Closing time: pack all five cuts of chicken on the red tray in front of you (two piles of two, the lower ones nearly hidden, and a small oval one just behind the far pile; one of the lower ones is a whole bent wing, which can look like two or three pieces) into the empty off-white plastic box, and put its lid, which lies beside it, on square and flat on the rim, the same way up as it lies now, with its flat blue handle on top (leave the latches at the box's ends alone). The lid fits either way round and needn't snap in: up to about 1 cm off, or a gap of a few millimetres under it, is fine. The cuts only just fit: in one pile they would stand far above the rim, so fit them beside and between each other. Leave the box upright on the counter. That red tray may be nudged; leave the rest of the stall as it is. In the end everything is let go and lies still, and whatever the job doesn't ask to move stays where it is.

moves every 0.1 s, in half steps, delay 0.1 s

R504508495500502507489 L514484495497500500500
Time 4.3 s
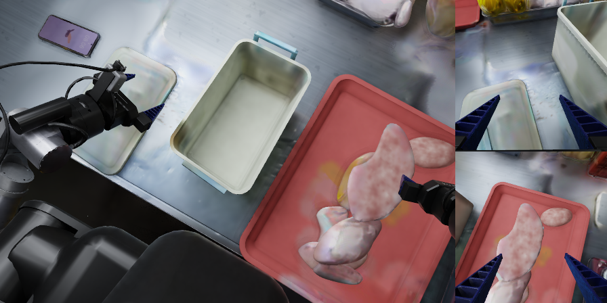C578 R600672274511585552598500478104e593640184 L452696332559556558571500429103e378672242

R507516493499506516489 L526468491492502499500
R512528489499510526475 L548444485489504498500
R515532487499512530480e499496478 L562432480486504498500
R518536484499514533471e499492478 L580426474485508496500
R522536479498514531480 L586430472482508496500
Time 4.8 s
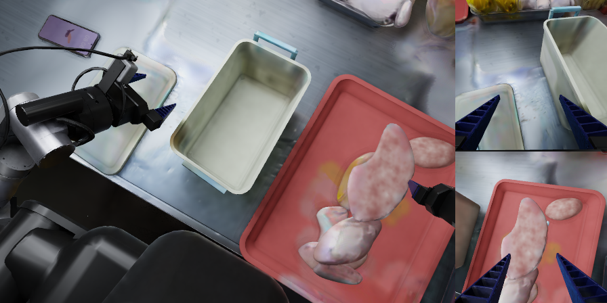C578 R602678271496586551593522471067e592641182 L465684327561563549569488429103e380669261

R519538482496514532470 L594442469480508497494
R518536484499514533479 L600452467478508496494
R517536483499514533470 L603464465475510496494
R516538481497514534479 L603470465475510496500
R517536483499512533478e500502510 L605478464475508496500
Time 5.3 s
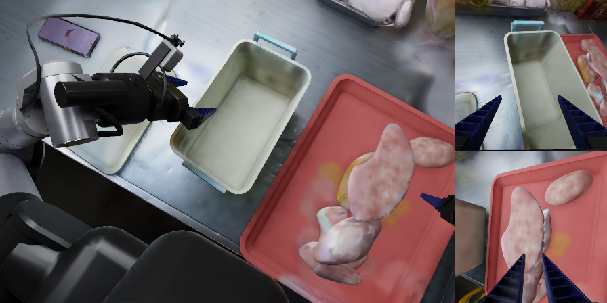C578 R606688267477583551579547460020e591644183 L491673318566569529564469429096e395662291

R517534486499512533487e502498513 L606484463472508495500
R522536482497514530489 L607488460472508495495e589478552
R518536484498514531500 L606490463472508495495e588480540
R517540483498508518500 L605492461472508495495
R518538484499504506500 L605492461472506495500
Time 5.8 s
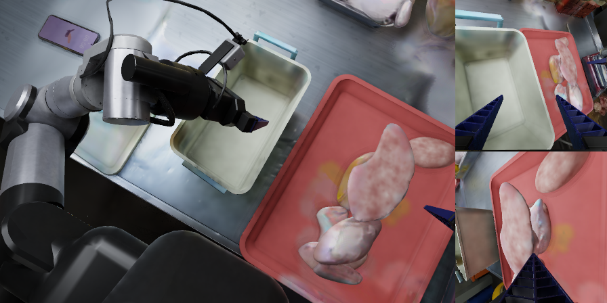C578 R610696263462576553562563453000e591645187 L515670309570571509558450435091e416658303

R510522490 L608492462472508495500
R502508499 L608492462470508497500
Re503486498 L604504462470506497500
Re505484496 L602514464472506495500
R502502496 L594538467476506498500
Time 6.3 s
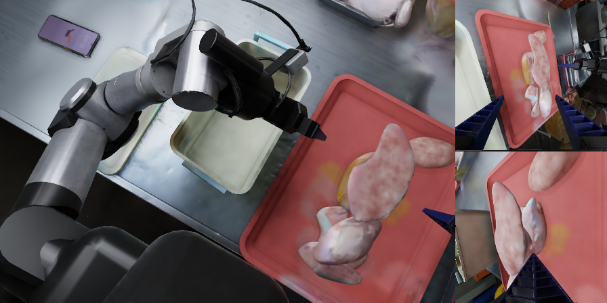C578 R611700261461576553560564452000e591646187 L546669298574566484551431449090e442658303

L588554468479506498500
L581570472487502499500
L576578475
L567582474
L561584478
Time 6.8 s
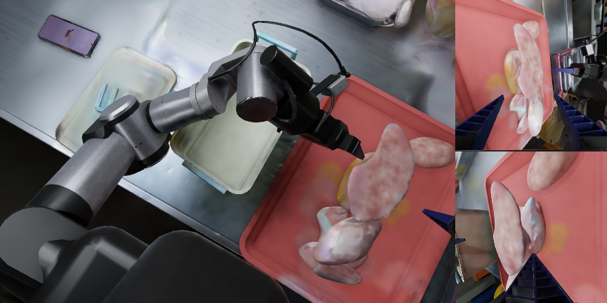C578 R611700261461576553560564452000e591645187 L567686290574562476548425454090e456662296

L544570483
L531554488e518494494
Re503488500 L515528497e507490503
Re503488500 L501512502
hold
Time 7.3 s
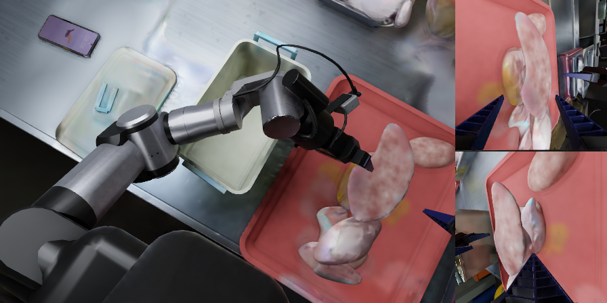C578 R611700261462576553560564452000e592644186 L574697288574563476549425454090e461663292

hold
hold
hold
hold
hold
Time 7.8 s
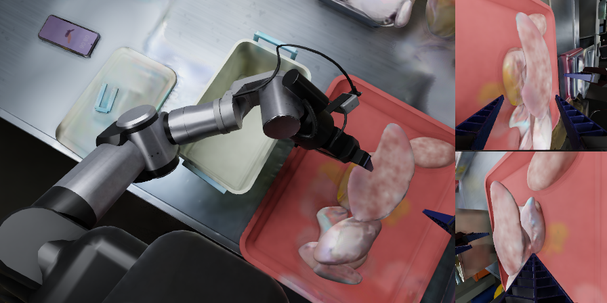C578 R611700261461576553560564452000e592644186 L574697288574563476549425454090e461663293

hold
Le492478520
Le486456539
L500502503e489442543
Le491436539
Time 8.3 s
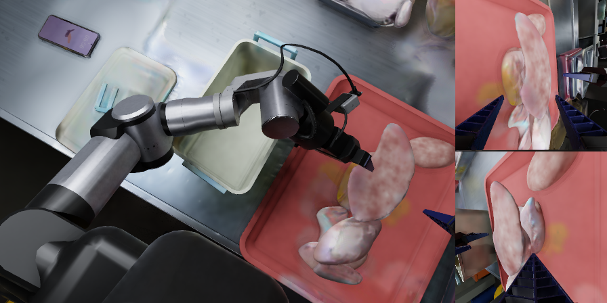C578 R611700261461576553560564452000e592643186 L574697286574563475548425454090e459657297

L498500511e492426540
L497498520e494416539
L495502521498494501500e497410534
L495504521500494503500e502412526
L496504525501492502500
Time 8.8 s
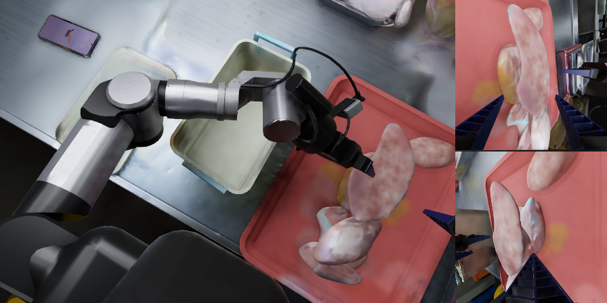C578 R611700261461576553560564452000e592643186 L575697284573563473547425453090e459645303

L495502528500492500500
L496500515
L498500511e502468506
L497502507e504474505
L496506505
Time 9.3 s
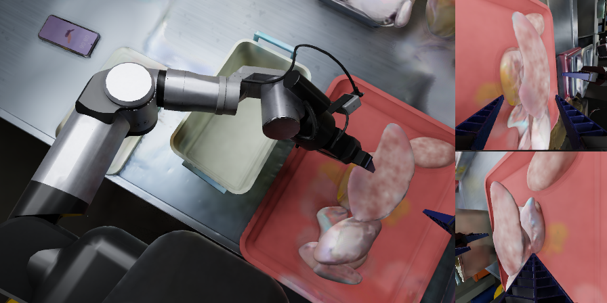C578 R611700261461576553560564452000e592643186 L574697287574563476548426454090e459640305

hold
hold
hold
hold
hold
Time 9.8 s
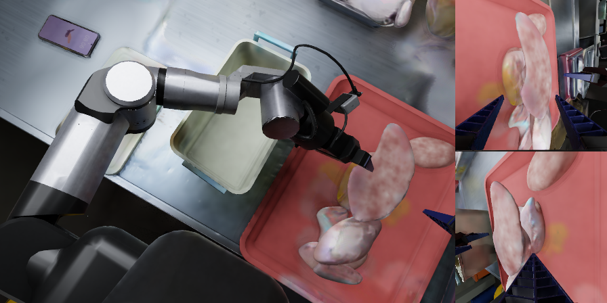C578 R611700261461576553560564452000e592644186 L574697287574563476549425455090e460639304

hold
R498512504 L515512497
R493526507 L530524491
R487542512 L541534485
R484550512 L545536487
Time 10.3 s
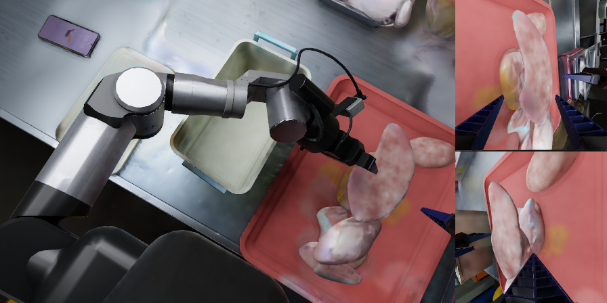C578 R611703263462576553560564453000e591645187 L579700286574563476548426454090e463640302

R482542513 L537532490
R483534510 L528526495
R484522512 L522522496
R483516510 L520522493
R487508509 L515514494498498501493
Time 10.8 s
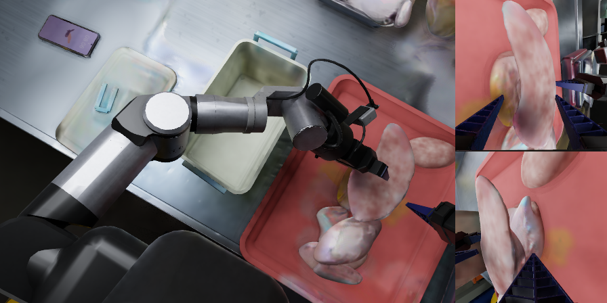C578 R607711266462576553560564452000e590649188 L588707283574563476548426454090e473646293

R489506505 L510506493497498502493
R491504504 L509500491498500501490
R491504504 L510498493500500500493
R492506503 L508498494500500500488
R492506503 L506496495500500500491
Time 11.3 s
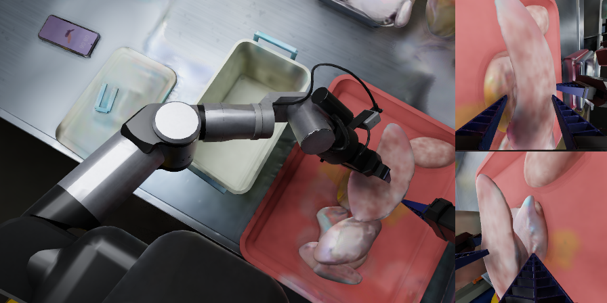C578 R605712268462576553560564453000e590650188 L590708282574563476549426454074e476647290

R494506502 L502496496500500500460
R496504501 L500498497498500501460
R497504500 L500498497500500500460
R497502500 L504496495499500498460
R496502501 L504496495499500498460
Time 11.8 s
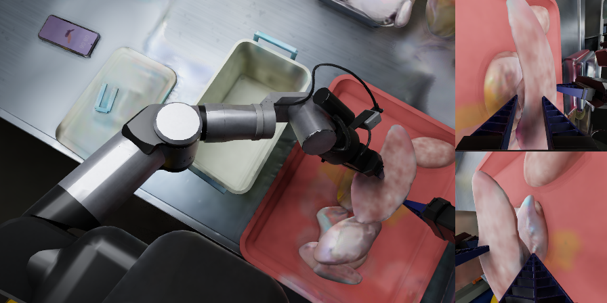C578 R605712268462576553561564452000e590650188 L590708282573564477549426454042e477646289

R496502501 L502496496497500500460
R496500501 L502498496497500500460
R496500501 L502498496
R497500502
R507488490
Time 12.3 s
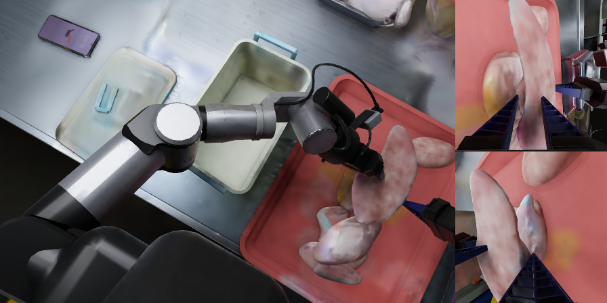C578 R605713267462576553560564452000e590650187 L590708282573563476550426455039e477646289

R519476479
R536460461 L500484500
R551454451 L498472504
R547460456 L499452508503500500464
R537468466 L496442505503502500467e493450525
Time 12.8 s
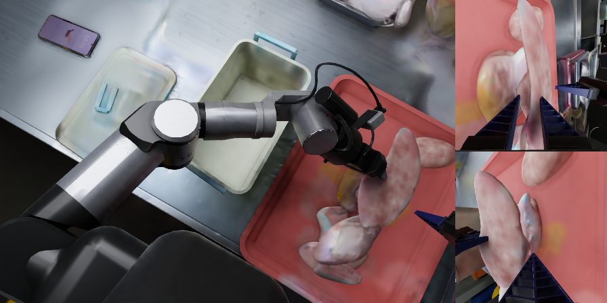C578 R612704259461575553560564453000e591646186 L590702281574563475549425456034e476642292

R522484482 L495420506504502499468e490436527
R513494493 L493408510506500501468
R505498496 L495420506
R505500496 L495440504
R505500496 L496470505
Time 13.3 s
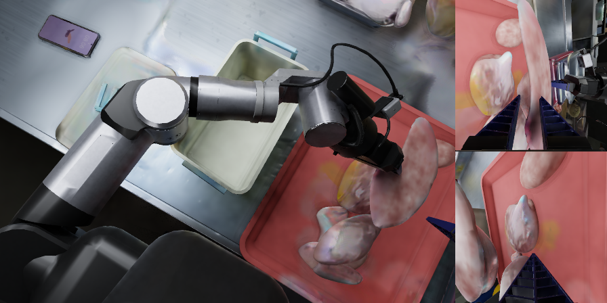C578 R614702257461575553560564453000e592643186 L589683281573564476549426455033e474630296

R505500496 L500488507
R503500498 L499500506
L499500508
L499500508
L500500507
L501500504
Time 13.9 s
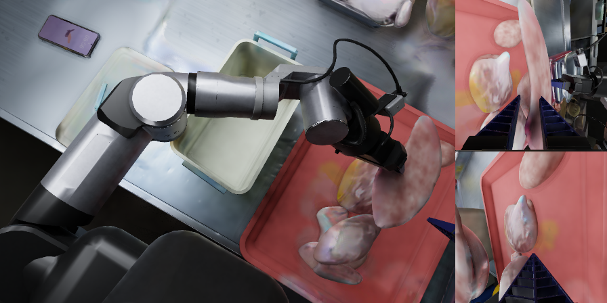C578 R614702256461576553560564452000e592643186 L589682282573563476549426455033e473628297

hold
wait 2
L480494510502500503490
L460490516503500508490
L433484531507500513490
L414482535510500517490
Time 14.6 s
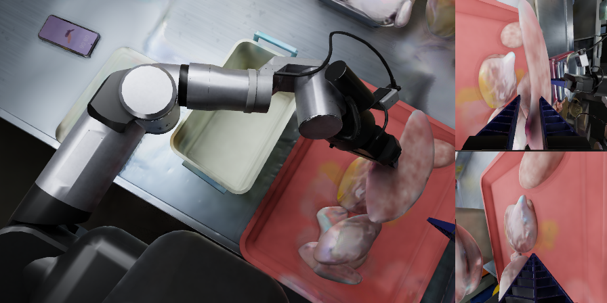C578 R615702256461576553560564452000e592644186 L583680285571567477552428454033e469625300

R501512512502500499500 L402478541513502518490
R499524523503504498500 L398476539513502518490
R494542539506508498500 L396476540511500519490
R493554545506508495500 L396476540512500521490
R494546539506508495500 L394478542512500521490
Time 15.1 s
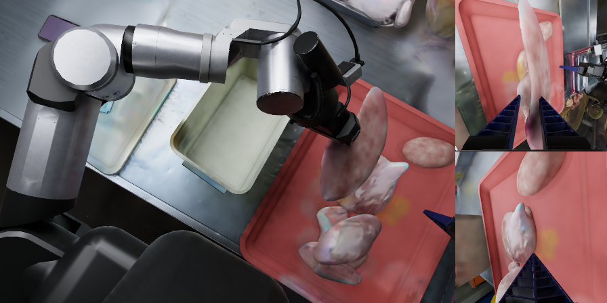C578 R615710264467575558560564452000e591647187 L555673297557581486564446446033e451611307

R495534531505506496500 L396476543511500519490
R496520515 L396476543511500519490
R494506505 L398476544511500519490
R496502501 L398480544511500519490
L398482544511500519490
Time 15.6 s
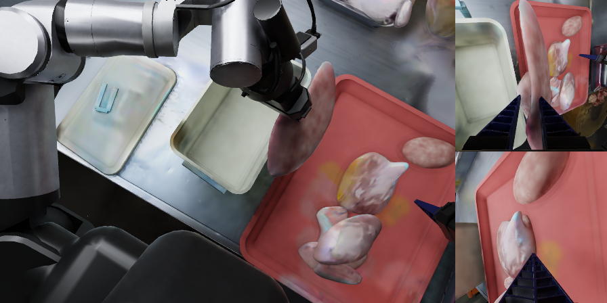C578 R614714268470574560560564452000e589651187 L527667309542591495572463441032e436602308

L414488535509500516490
L434492528507500513490
L454504518505500511490
L468510513505500506490
L482532506
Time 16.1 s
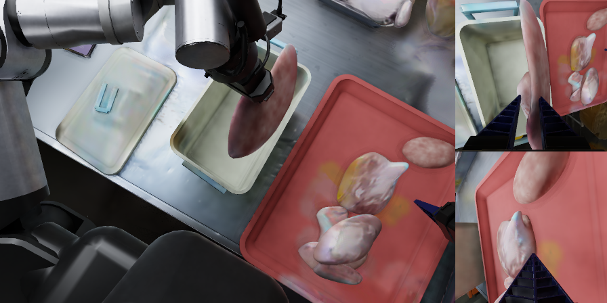C578 R614714268470574560560564452000e589651187 L512665315532595501575475439031e427599308

L491550504
L494576499
L496590498
L494598495
L495596496
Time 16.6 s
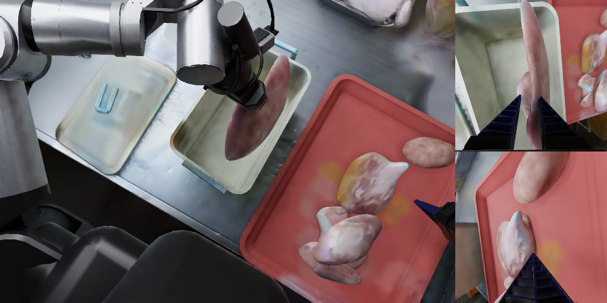C578 R614714268470574560560564452000e589651187 L511683316533595502575475439030e427605309

L495596496
L493596497
L492584496
L495574496
L497558500
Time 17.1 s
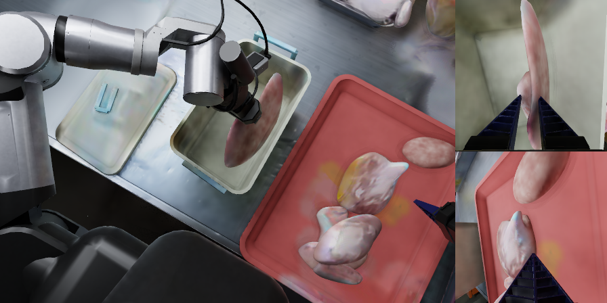C578 R614714268470574560560564452000e589651187 L511704317532595502575476439030e429613312

L498546497
L498534497
L498530497
L495522494
L491518491
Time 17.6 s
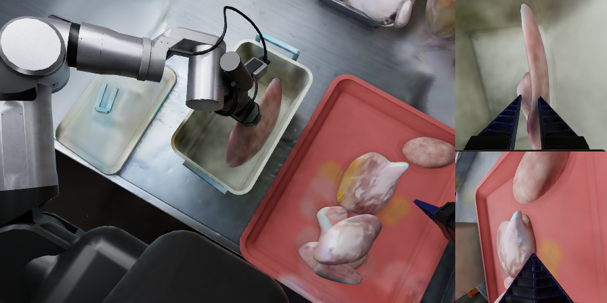C578 R614714268470574560560564452000e589651187 L512710317533594503575475439029e430617312

L489518491
L489518491
L489518491
L489518491
L489518491
L489518491
L489518491
L489518491
L489518491
L489518491
L489518491
L494512495498500504514
L498506497498500504514
L496506498498500504511
L496504501
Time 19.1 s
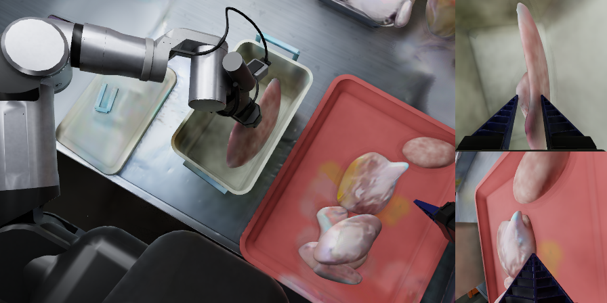C578 R614714268470574560560564452000e589651187 L512710317532595502576476439041e431616312

L492490499
L488474497
L483458497
L480450497
L474428499
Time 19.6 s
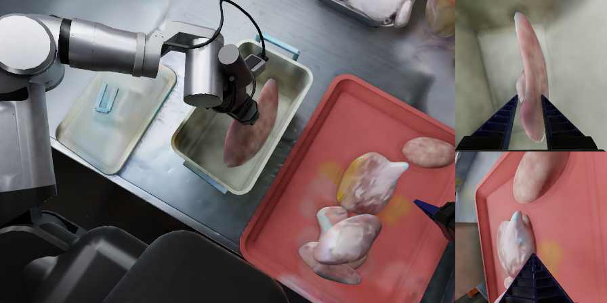C578 R614714268470574560560564452000e589651187 L509702317532595501576476440041e427612311

L469410498
L472416498
L474430499
L485452493499500498500
L497466490
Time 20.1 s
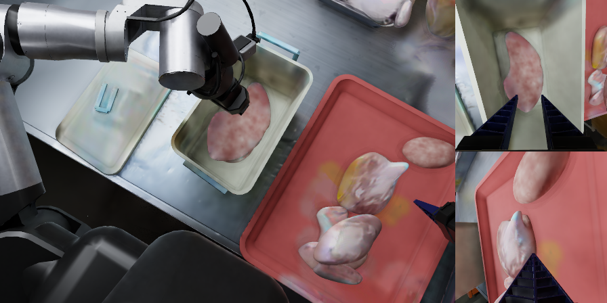C578 R614714268470574560560564452000e589651187 L503682317533594501576475440041e420604309

L510484473494502499506
L524490465492502496506
L543490447489502491511
L557486429486504488508
L565488416485506486514
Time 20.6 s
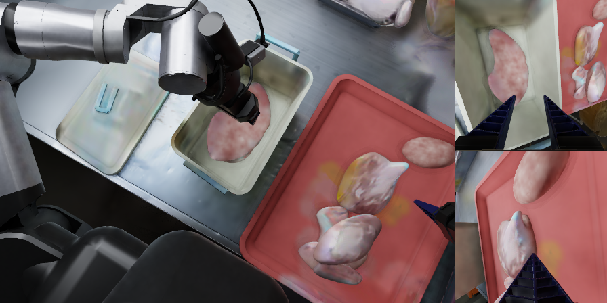C578 R614714268470574560560564452000e589651187 L512678305539592493572465441054e423603309

L570490413485504486510
L571492410483504487514
L571494410482506486510
L570510415482506486514
L567530415483504487510
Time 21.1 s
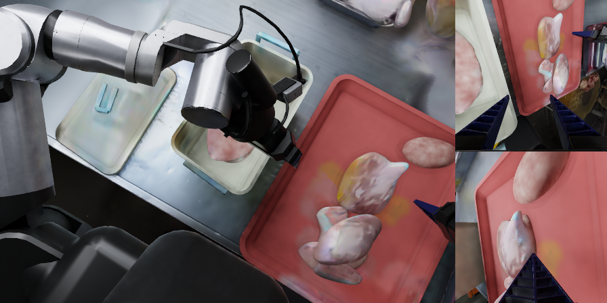C578 R614714268470574560560564452000e589651187 L532675282551583478563446444076e434607310

L564542417483504487512
L561550417482504488508
L558562423483502490505
L556568427486504491500
L551572431487504492500
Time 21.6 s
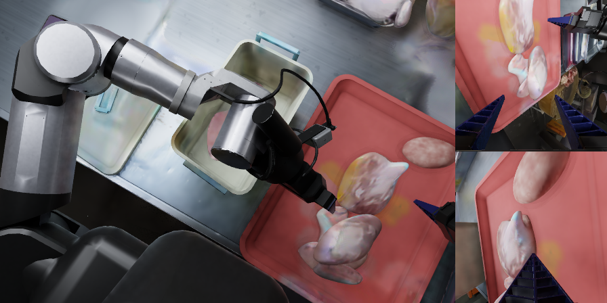C578 R614714268470574560560564452000e589651187 L548685263559573466554432450087e447616309

L552570435487502492500
L539556452488500494500
L527544466492500496500
L511526485
L498514494
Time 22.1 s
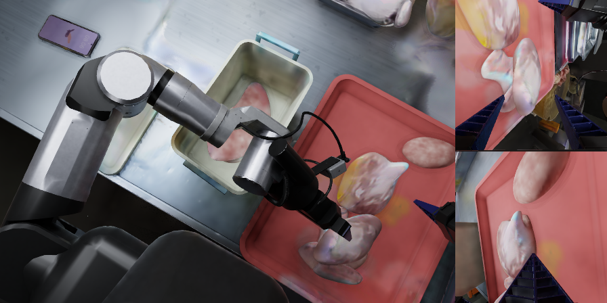C578 R614714268470574560560564452000e589651187 L560698249564565458548424455088e459628306

L497508502
L497508502
L496508501
L496506501
hold
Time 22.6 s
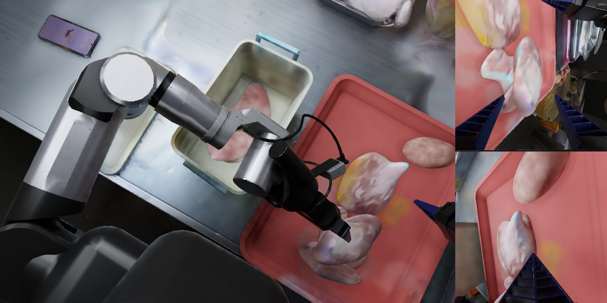C578 R614714268470574560560564452000e589651187 L559698249564565459548425455088e460629305

hold
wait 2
L513514491497502500500
L526526484
L535536480496500498500
L541538478495502496500
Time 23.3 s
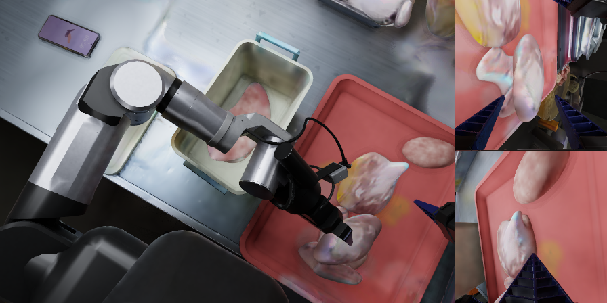C578 R614714268470574560560564452000e589651187 L563703246563564457547424456088e463634303

L534532483
L527522490
L521516492
L518516487
L513510493500500500485
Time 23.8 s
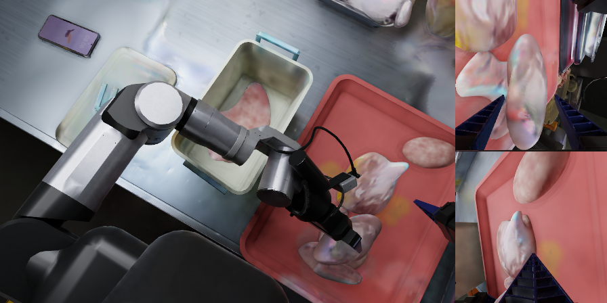C578 R614714268470574560560564452000e589651187 L570710242564563455546422457088e468642299

L504502499500500500485
L502500503500498500491
L503496500
L502496499
L502496499
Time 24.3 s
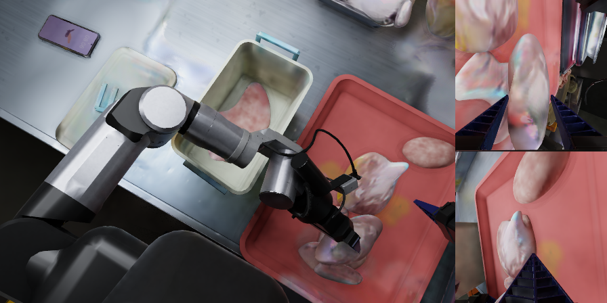C578 R614714268470574560560564452000e589651187 L570711242564563455546422457074e469643298

hold
L503498500500500500460
L503498500500500500460
L501498502499500498460
L502498499499500498460
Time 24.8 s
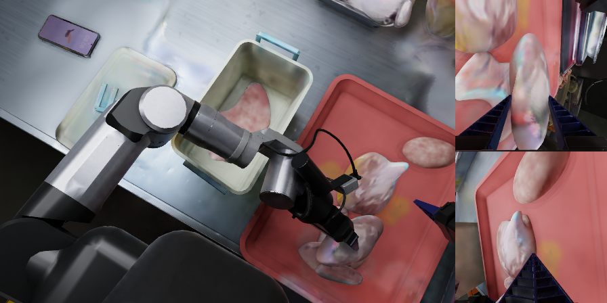C578 R614714268470574560560564452000e589651187 L570711242564563455546423457063e469643297

L502498499500500500460
L502498499500500500460
hold
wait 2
L500484500
L500470500
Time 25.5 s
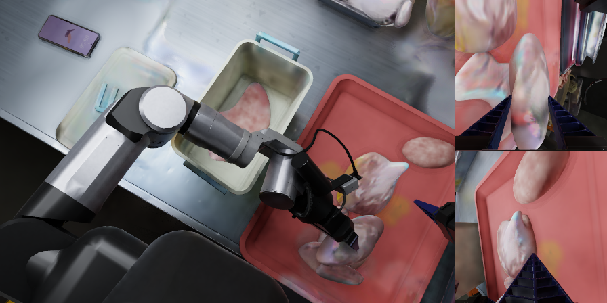C578 R614714268470574560560564452000e589651187 L570710242564563455546422457062e469642298

L496448505
L491434509
L489414515
L486402518
L487416517
